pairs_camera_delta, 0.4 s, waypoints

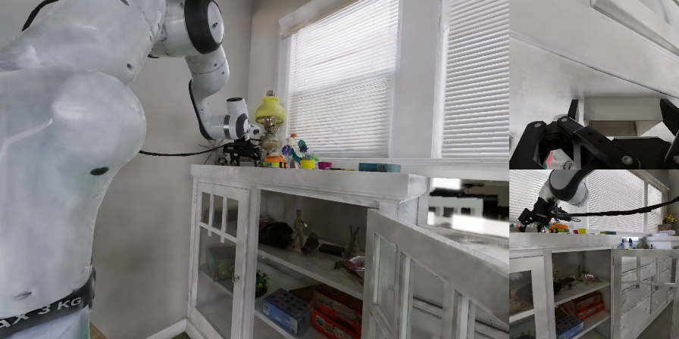R -35 -19 1035, 13 76 64, -97 -4 24, 88. Camera 373, 6 -100 0

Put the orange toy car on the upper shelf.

position x=+4 y=-73 z=-41 rotation rx=+0.3 ry=+2.3 rz=-0.1
